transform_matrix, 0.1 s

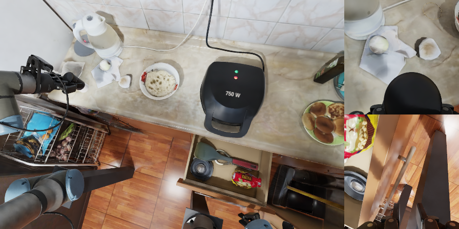R 99 -508 -29, 9 52 -85, -90 -33 -30, 24. L 478 325 200, 47 -17 -87, -34 -94 0, 48. Camera 294 -250 814, 22 18 -96, 25 -96 -13
right matrix: 0.432 -0.897 0.094 0.099 -0.791 -0.327 0.516 -0.508 -0.432 -0.298 -0.851 -0.029; gripper: 0.024
left matrix: 0.817 -0.337 0.469 0.478 -0.290 -0.942 -0.171 0.325 0.499 0.003 -0.867 0.200; gripper: 0.048

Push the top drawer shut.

right matrix: 0.519 -0.836 0.179 0.094 -0.695 -0.291 0.657 -0.494 -0.497 -0.466 -0.732 -0.049; gripper: 0.025
left matrix: 0.816 -0.338 0.469 0.478 -0.292 -0.941 -0.171 0.325 0.499 0.003 -0.867 0.200; gripper: 0.008
